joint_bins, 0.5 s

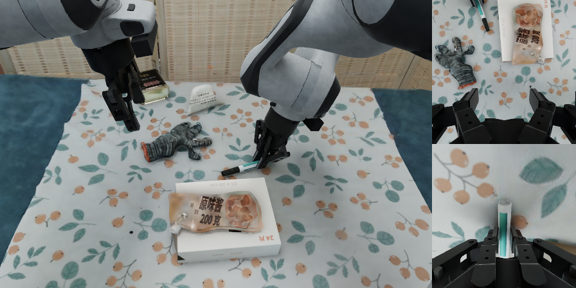R joints 5 32 3 -119 28 143 7, 547 -142 23, -11 29 -95, -93 -36 0, 15. L joints -8 -11 -3 -140 -17 130 44, 453 127 252, 0 -21 -98, -100 -1 0, 70. Camera -57 3 679, 71 -4 -71, -2 -100 4

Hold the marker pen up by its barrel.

128 128 128 128 128 128 128 1 123 168 123 159 102 140 137 171
